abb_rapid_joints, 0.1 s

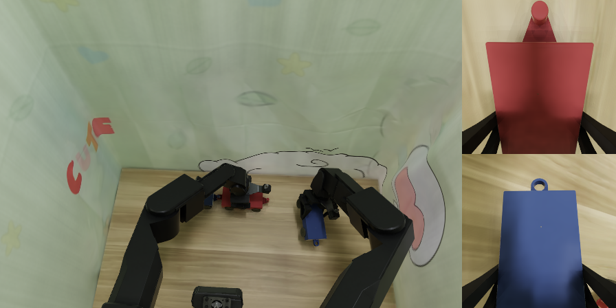R joints -73 35 114 -55 61 -4 -81, 440 -287 77, -50 20 -84, -16 93 32, 72. L joints 64 3 -94 33 52 -46 -49, 511 -47 36, 0 -13 -99, -100 2 0, 72. Camera 10 -37 1319, 47 3 -88, 5 -100 -1
T_ROB_R: MoveAbsJ [-72.9,35.2,113.7,-54.6,61.0,-3.5,-80.5], vmax, fine, tool0;
T_ROB_R: g_MoveTo 72.2;
T_ROB_L: MoveAbsJ [64.4,2.8,-93.9,33.3,52.0,-45.9,-49.1], vmax, fine, tool0;
T_ROB_L: g_MoveTo 72.4;

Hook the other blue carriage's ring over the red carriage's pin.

T_ROB_R: MoveAbsJ [-72.7,36.3,112.5,-55.3,57.1,4.0,-78.6], vmax, fine, tool0;
T_ROB_R: g_MoveTo 49.5;
T_ROB_L: MoveAbsJ [64.4,2.9,-94.1,32.9,52.0,-46.1,-49.3], vmax, fine, tool0;
T_ROB_L: g_MoveTo 49.7;
